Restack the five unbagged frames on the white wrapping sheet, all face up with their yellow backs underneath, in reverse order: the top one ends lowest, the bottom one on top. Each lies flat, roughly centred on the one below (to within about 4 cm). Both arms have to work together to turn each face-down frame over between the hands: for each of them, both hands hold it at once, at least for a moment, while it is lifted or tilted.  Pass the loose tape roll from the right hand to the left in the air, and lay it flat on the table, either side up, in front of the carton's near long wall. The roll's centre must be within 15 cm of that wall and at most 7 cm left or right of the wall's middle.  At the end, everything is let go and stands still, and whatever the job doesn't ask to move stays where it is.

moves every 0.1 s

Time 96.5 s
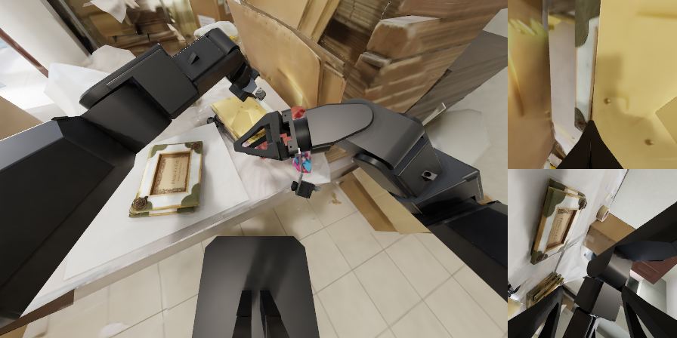C559 R495553294406534497472418450059e608569283 L501585384541583538436556447004e435540310

L480495476505500499540
L478494474506502499540
L473492476506500498540
L476490476507500498537
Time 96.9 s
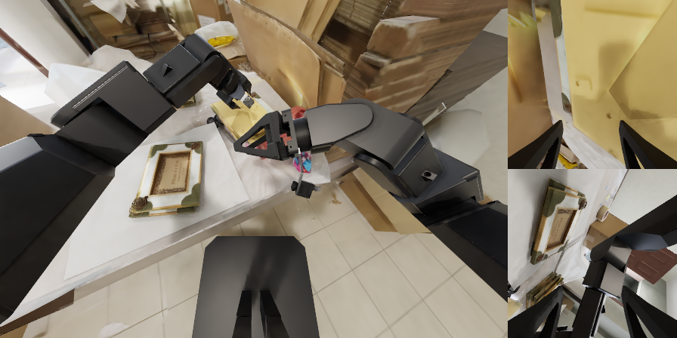C559 R495553294406534497472418450059e608569283 L491584377539580546436559451064e422545304

L481491476507501498523
L489494483504501498508
L492494485503501498500
L491493486503501498500
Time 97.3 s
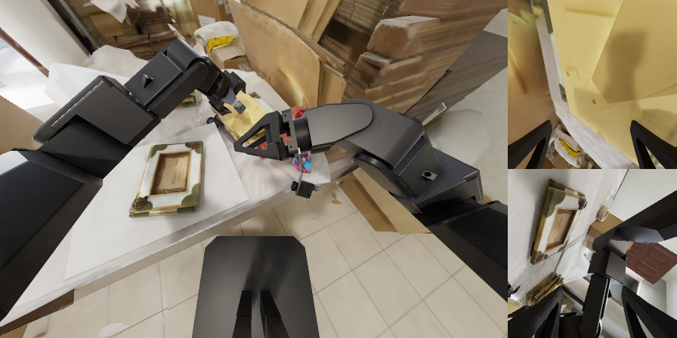C559 R495553294406534497472418450059e608569283 L485582372538577551436562455080e414549298

L488495486502501499500
L488497488502500499500
L493496490502500498500
L494498489501500498500
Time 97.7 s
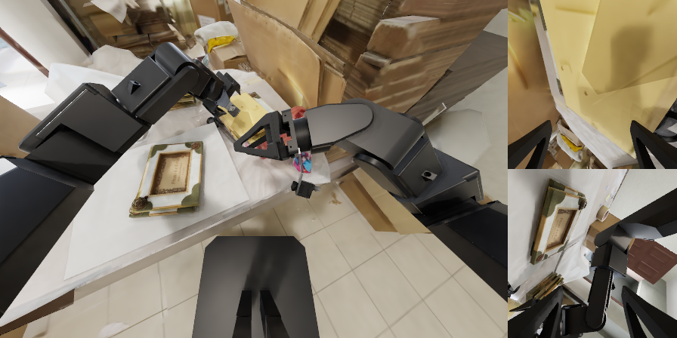C559 R495553294406534497472418450059e608569283 L481581369538575554436563456080e410550295

L494497491501500499500
L494497491502501499500e488497492
L494497491e488497492
L492499492
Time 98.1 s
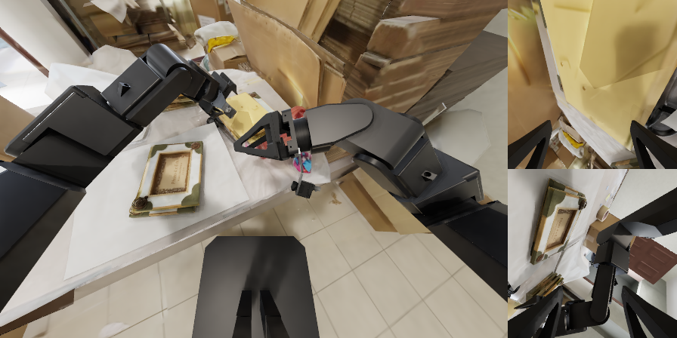C559 R495553294406534497472418450059e608569283 L478580367538574556437565457080e407550293

L497499494
L500500495
L500500495
L499500495
L500500495
